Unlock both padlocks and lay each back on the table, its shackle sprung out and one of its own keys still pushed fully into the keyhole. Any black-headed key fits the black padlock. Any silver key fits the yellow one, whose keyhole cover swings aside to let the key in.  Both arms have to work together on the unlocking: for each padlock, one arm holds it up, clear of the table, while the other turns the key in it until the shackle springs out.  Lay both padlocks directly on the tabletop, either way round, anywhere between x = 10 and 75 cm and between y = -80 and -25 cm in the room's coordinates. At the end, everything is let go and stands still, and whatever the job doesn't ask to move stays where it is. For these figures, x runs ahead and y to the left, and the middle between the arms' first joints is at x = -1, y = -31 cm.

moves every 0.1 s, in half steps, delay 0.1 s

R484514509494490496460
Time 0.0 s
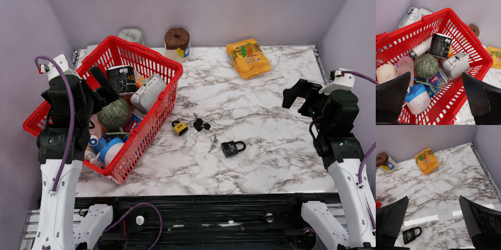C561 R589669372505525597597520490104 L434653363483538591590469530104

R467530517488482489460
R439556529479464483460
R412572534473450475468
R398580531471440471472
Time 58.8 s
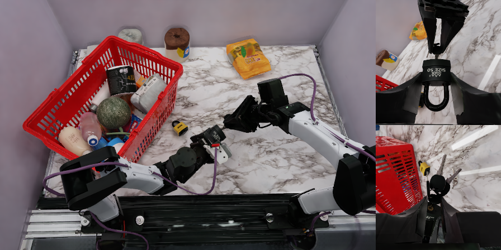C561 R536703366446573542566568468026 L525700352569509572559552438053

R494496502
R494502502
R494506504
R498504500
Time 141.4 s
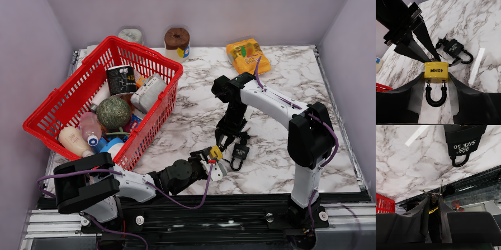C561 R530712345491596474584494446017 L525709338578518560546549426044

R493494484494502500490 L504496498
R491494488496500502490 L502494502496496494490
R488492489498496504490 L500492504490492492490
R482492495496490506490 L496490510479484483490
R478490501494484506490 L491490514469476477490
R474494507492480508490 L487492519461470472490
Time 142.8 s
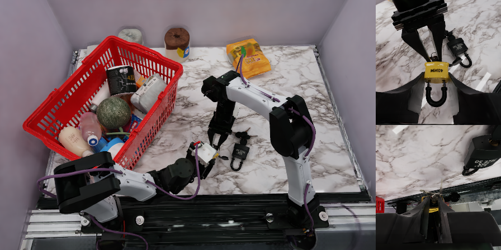C561 R524719348492594467593495464017 L520715341565524572573507431044

R469548473505500520490 L479546487492490492490
R475532479509502518490 L482530493498490490490
R477520483509500514490 L484518499500488490490
R477526481504500510490 L482524497498490494490
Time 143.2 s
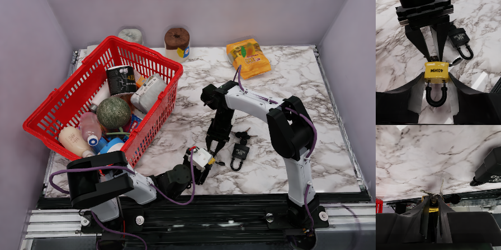C561 R522725345486594468593502464017 L518721339565525572574503432044

R477530479500500506490 L482528495498492498490
R479536475 L482532493496494500490
R481540471 L486534489496496502490
R485540471 L490534490496496502490
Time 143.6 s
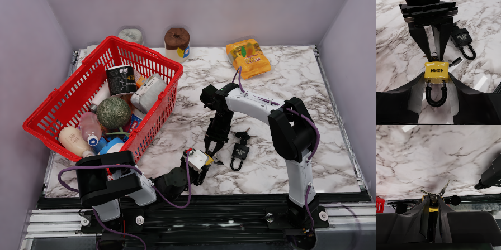C561 R520728345484594472593506465017 L516723338564524573575502434044

R489530477 L492524496
R489520483 L492514500498494496490
R491512484 L494508502498494496490
R491510484 L494504502498494496490
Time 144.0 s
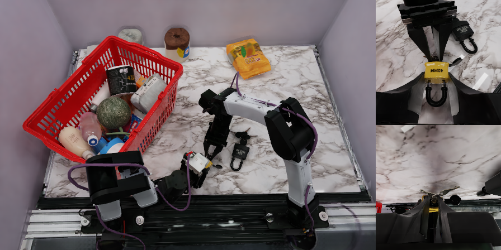C561 R520730344484594471594505465017 L516726337564525573575503434044

R491510484494502504490 L494504502498494496490
R491510484494502504490 L494504502498494496490
R491508484494502504490 L494504502498494496490
R491508484494502502490 L494502502498494496490
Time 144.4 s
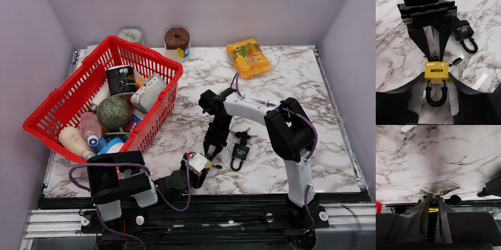C561 R520731344484594471594505465017 L516727337564525573575502434044

R493504486494502502490 L496498502
R495500488 L496496504
R497500488494502502490 L498494506
R497498488494502502490 L498494506
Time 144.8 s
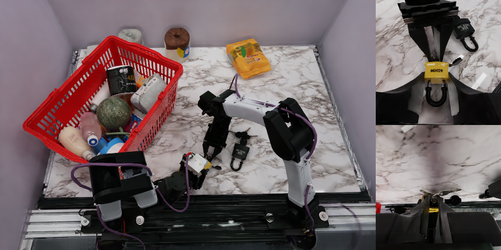C561 R519731343484595472594506465017 L515727337563525573576501434044

R498500492496500500514 L498494506
R500500496498500500514 L500494506
R500500496498500500513 L500494506
R500498496 L500496504
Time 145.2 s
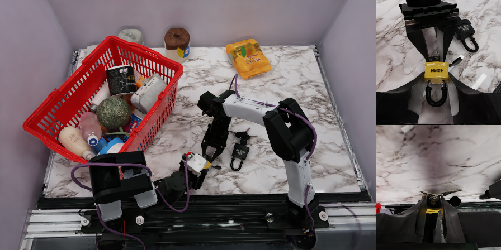C561 R519732344484595472594506465029 L515727337563524574576501435044

R502496494 L500498504500498500533
R504494492 L500500504500500502533
R506484496 L500500504500500502531
R520478509498502494500 L490518502497498512500
